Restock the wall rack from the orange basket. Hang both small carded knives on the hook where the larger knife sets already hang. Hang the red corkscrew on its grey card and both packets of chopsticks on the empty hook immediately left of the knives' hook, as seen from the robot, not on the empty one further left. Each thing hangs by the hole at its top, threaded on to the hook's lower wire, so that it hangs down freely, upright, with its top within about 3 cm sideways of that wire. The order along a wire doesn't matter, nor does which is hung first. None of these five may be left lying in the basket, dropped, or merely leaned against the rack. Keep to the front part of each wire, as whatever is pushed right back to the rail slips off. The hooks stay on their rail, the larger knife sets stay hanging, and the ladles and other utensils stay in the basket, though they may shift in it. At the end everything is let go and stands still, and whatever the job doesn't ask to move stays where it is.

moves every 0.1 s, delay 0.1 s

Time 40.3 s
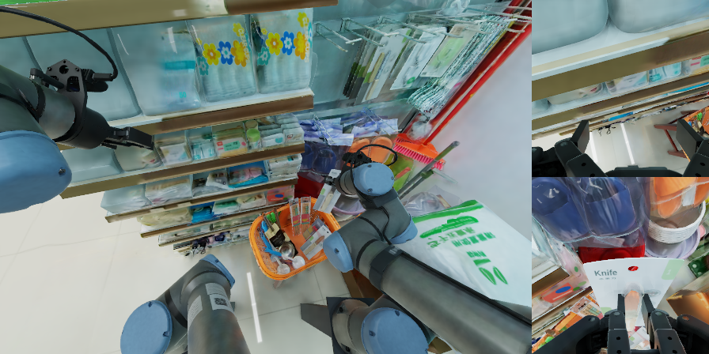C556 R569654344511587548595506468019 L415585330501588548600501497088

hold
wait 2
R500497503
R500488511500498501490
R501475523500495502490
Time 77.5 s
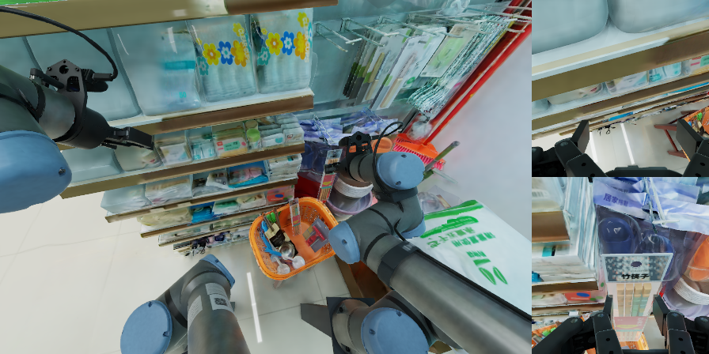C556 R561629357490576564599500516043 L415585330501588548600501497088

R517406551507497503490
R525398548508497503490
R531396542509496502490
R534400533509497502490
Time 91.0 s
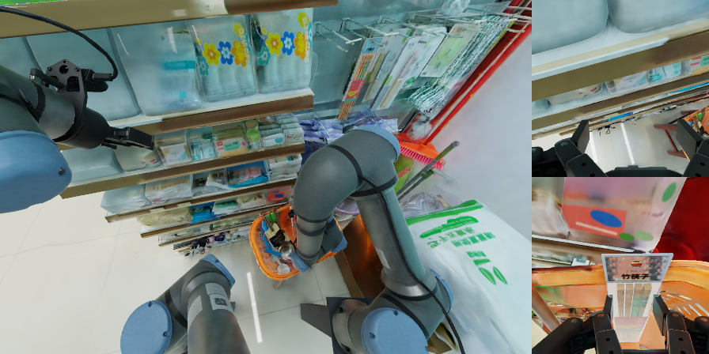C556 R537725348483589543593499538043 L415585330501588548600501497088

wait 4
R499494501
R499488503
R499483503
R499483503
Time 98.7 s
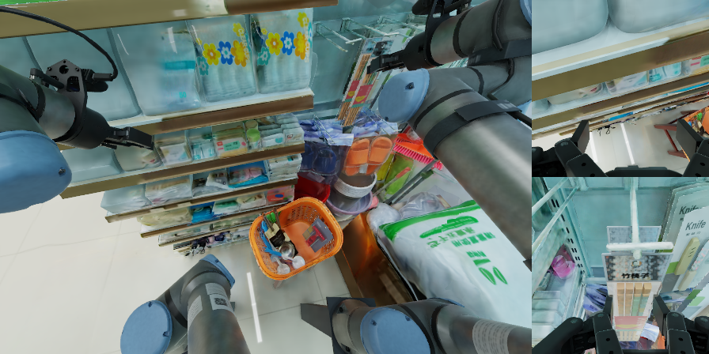C556 R577565389481562576597500524043 L415585330501588548600501497088

R499500503
R499500504
R499500504
R499500503
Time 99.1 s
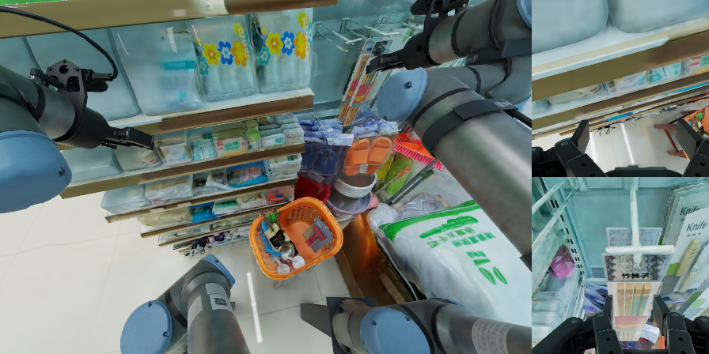C556 R577566390481562576597500524043 L415585330501588548600501497088

R499500503
R499500502
R499500502
hold
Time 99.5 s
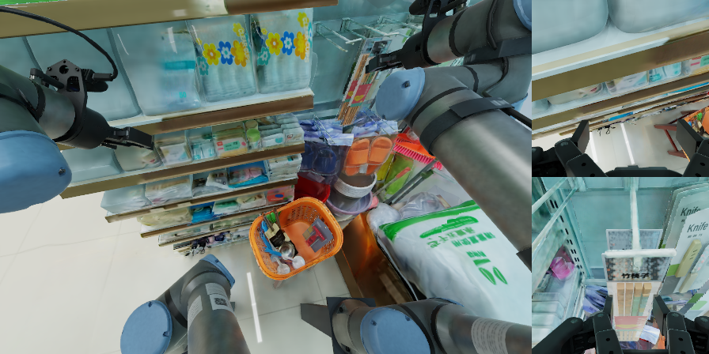C556 R577566390481562576597500524043 L415585330501588548600501497088

hold
R499501504
R498502508
R497502510
R497501511
R497501510
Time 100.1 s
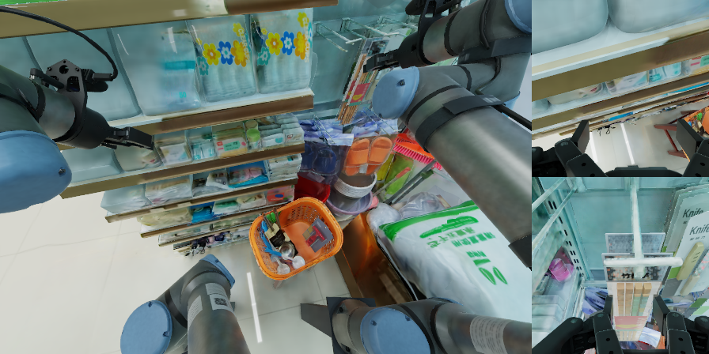C556 R576567393481562576597500524043 L415585330501588548600501497088

R498501510
R498501508
R499500506
R499500503
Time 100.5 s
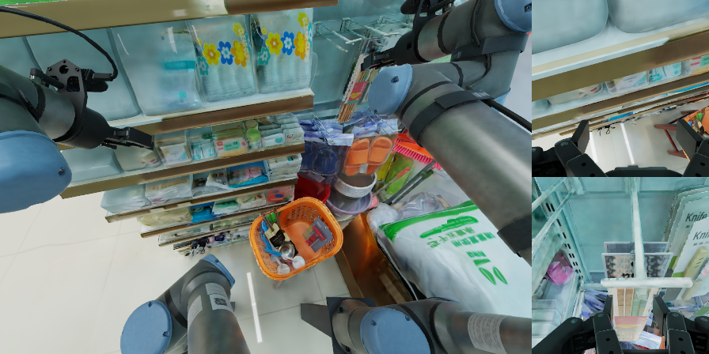C556 R576567396481562576597500524043 L415585330501588548600501497088

hold
R500500501500501501514
R500500501500501501510
R500500501500500500510
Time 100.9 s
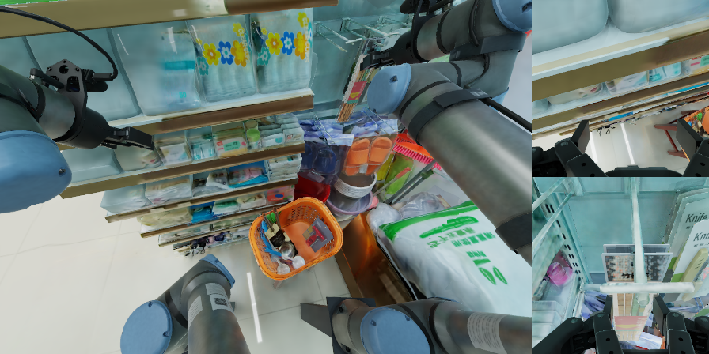C556 R576567397481562576597501523048 L415585330501588548600501497088

R500500500500500500506
hold
hold
hold
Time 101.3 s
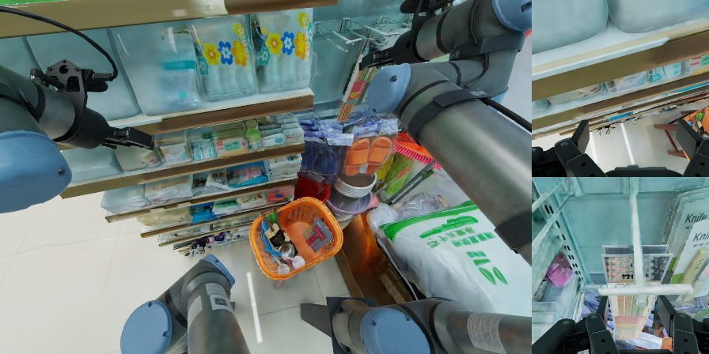C556 R576567397481562576597500523053 L415585330501588548600501497088

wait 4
R501496495
R502492491
R503490488
R503491488
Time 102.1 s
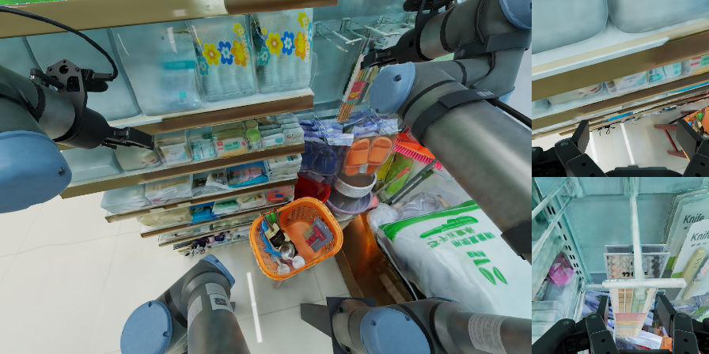C556 R576565394481562576597501524053 L415585330501588548600501497088

R504490487
R504490487
R503494492
R501498497
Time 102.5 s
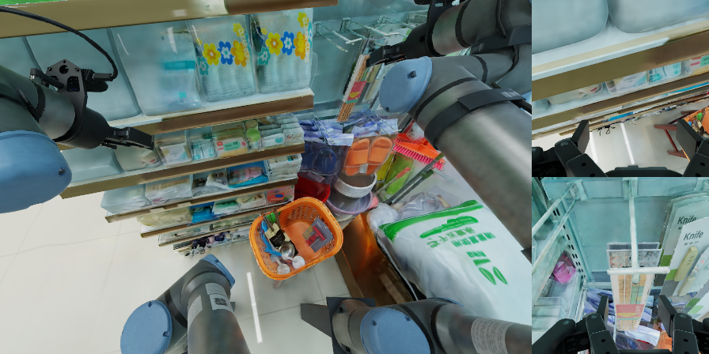C556 R577561390481562576597501523053 L415585330501588548600501497088

hold
hold
R503502500500499500500
R510505501499497500500
R520510501499495500500
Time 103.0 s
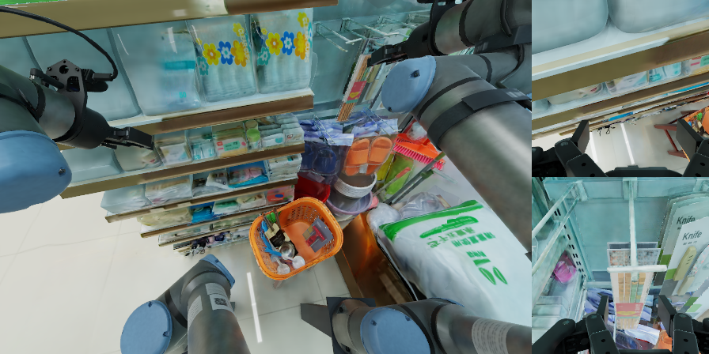C556 R578562390480562576597501525053 L415585330501588548600501497088

R531514501499493501500
R540515499500492502500
R549516496501490503500
R556513493503489504500
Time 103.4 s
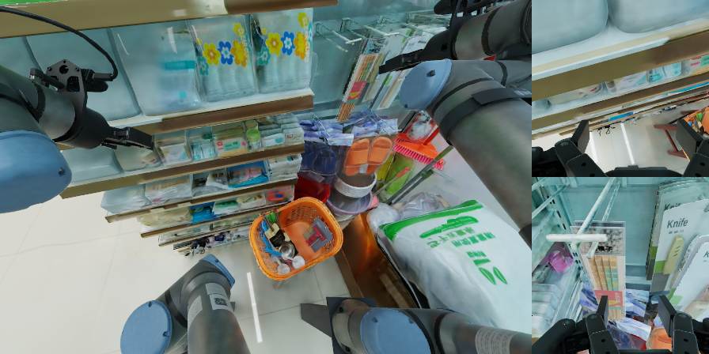C556 R591567389471562573594503534053 L415585330501588548600501497088

R562511488505489505500
R565507483508489505500
R566503477510490505500
R566499474512492505500
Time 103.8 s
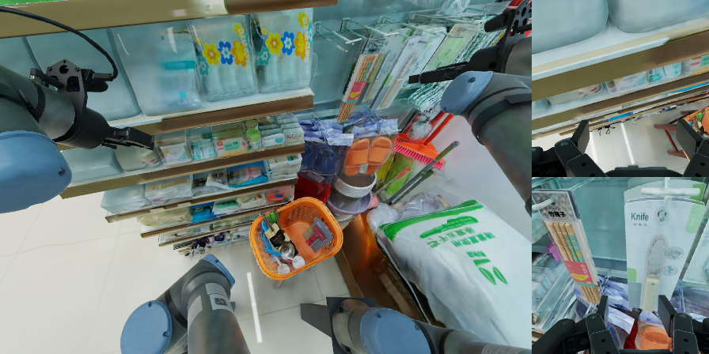C556 R614571383457553573588505548053 L415585330501588548600501497088

R562496471512493505500
R556495471513495505500
R548494472512496504500
R537495477509498503500
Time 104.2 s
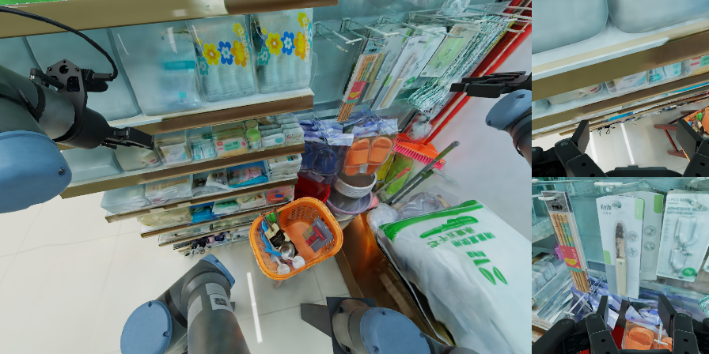C556 R635569373449538577584502554053 L415585330501588548600501497088

R523497485505499501500
R510498494
R503499499
hold
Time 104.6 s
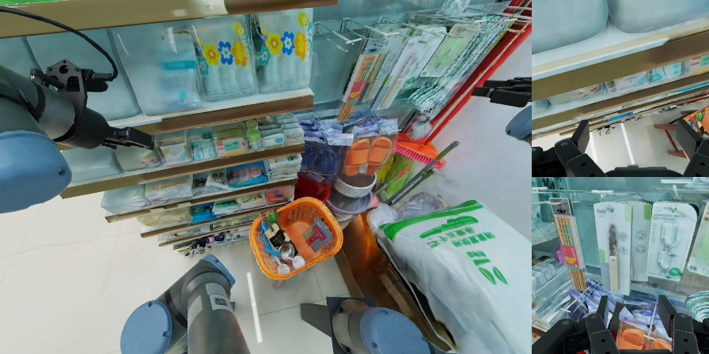C556 R641568369448535578583500555053 L415585330501588548600501497088

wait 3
L503502501
L511507503500502500500
L524515506500505500500
L538523507500508500500
L551530507499510500500
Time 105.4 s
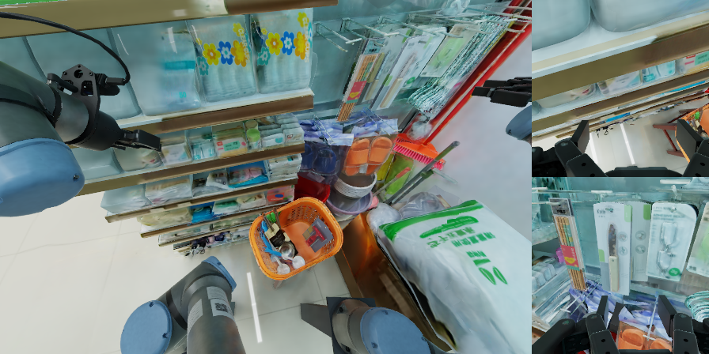C556 R641568369448534578583500555053 L422589332503588548600501492088

L562536505499512500500
L570541501500514500500
L577545494500515500500
L581546485500515500500
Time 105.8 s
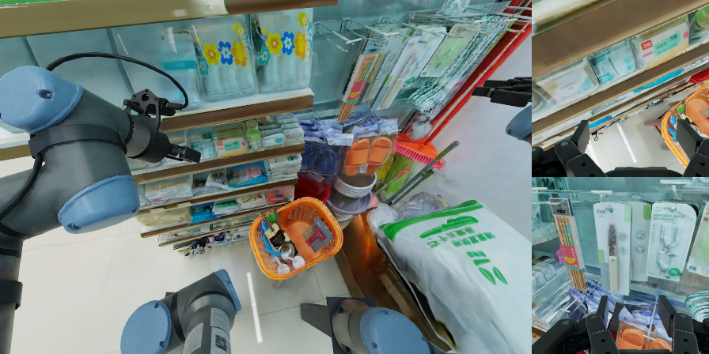C556 R641568369448534578583500555053 L451605331512588546596501473088

L583546477500515500500
L580546469501515500500
L576545462501515500500
L568542456501514499500
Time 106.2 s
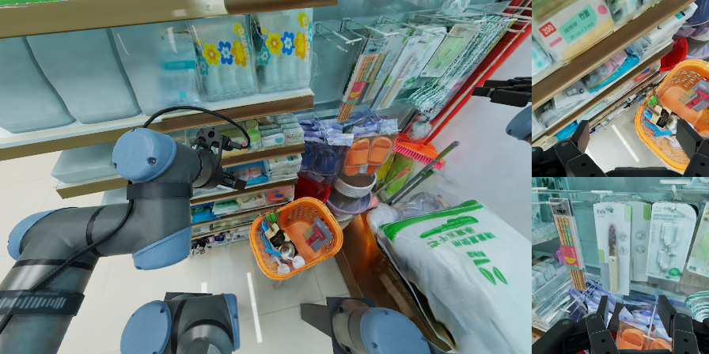C556 R641568369448534578583500555053 L479622320521587544589501455088

L559538454501513499500
L549533456501511499500
L538527461500509499500
L527520469500507499500
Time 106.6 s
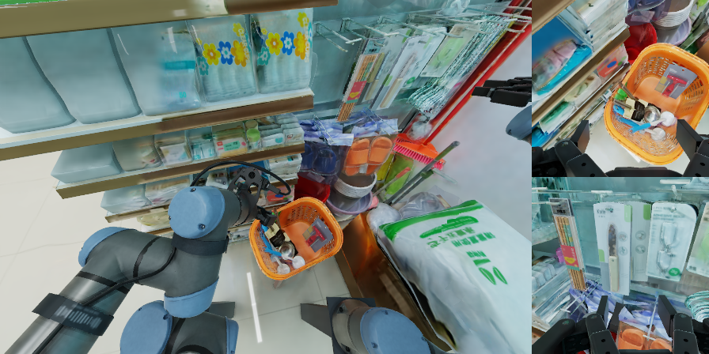C556 R641568369448534578583500555053 L496633304528587541583500444088

L515513480500505500500
L507505491
L501501498
hold
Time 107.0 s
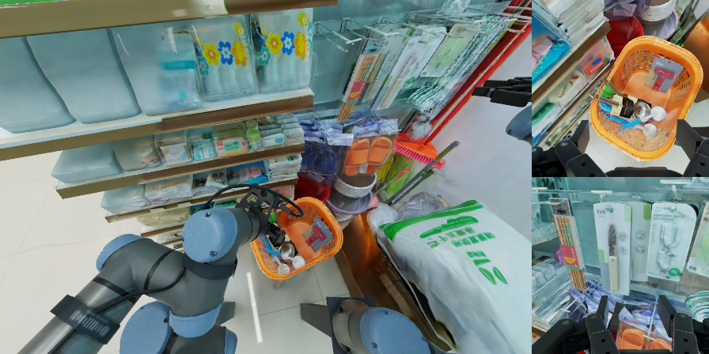C556 R641568369448534578583500555053 L499636301529587540581500441088

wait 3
L501501501
L505502505
L510504512500501500500
L516506519500503500500
L521509524500504499500
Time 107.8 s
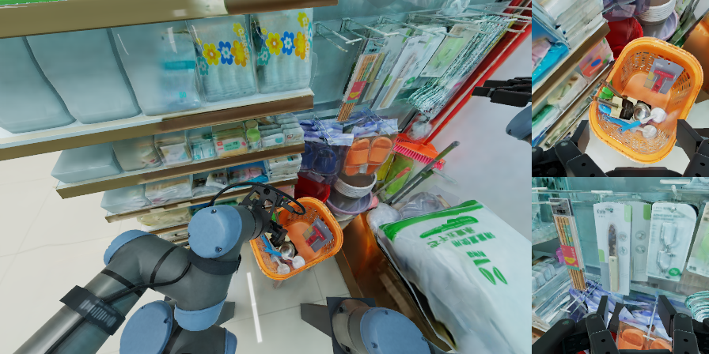C556 R641568369448534578583500555053 L502637304530587540580500440088

L527513528500505499500
L532519531500505499500
L536525533500506500500
L540533533501506500500
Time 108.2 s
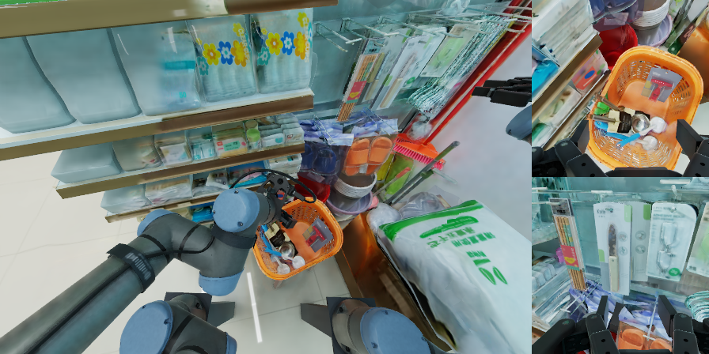C556 R641568369448534578583500555053 L513643315533586538576499435088

L544541533501507500500
L546550530500507500500
L547557526500508499500
L547564520500508499500
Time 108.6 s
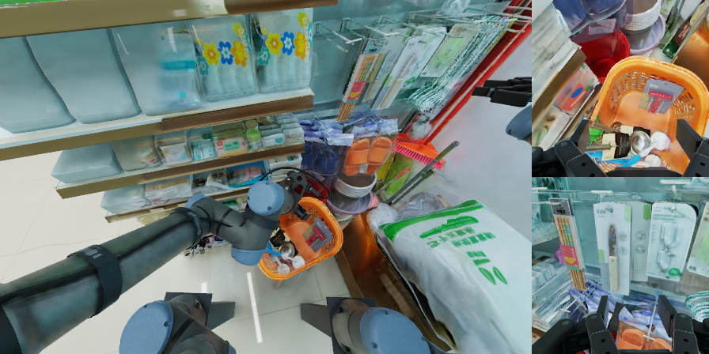C556 R641568369448534578583500555053 L531663327537586535569499427088

L547571514500508499500
L545576507500507500500
L541579499500507500500
L535580493500507500500
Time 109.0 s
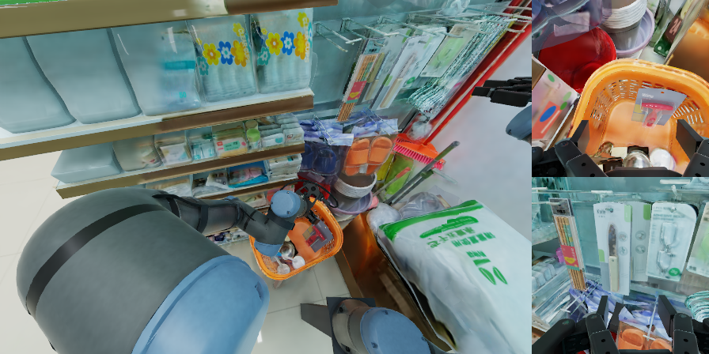C556 R641568369448534578583500555053 L545687329541586532563499422088

L530579487500507499500
L525577482500506499500
L520572479500506500500
L515565478500505500500
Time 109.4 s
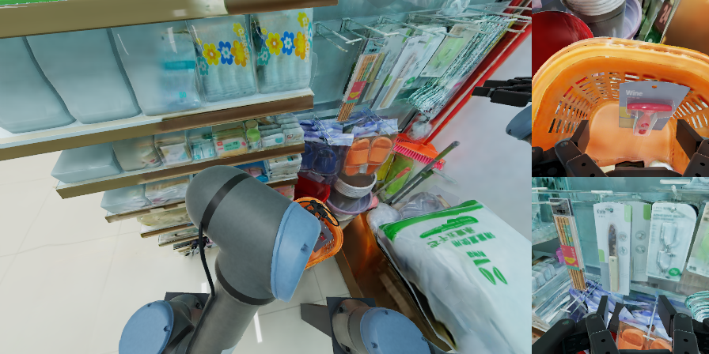C556 R641568369448534578583500555053 L555715323544585528556499417088

L510555479500505500500
L507545480500503500500
L504533485500503500500
L502521490
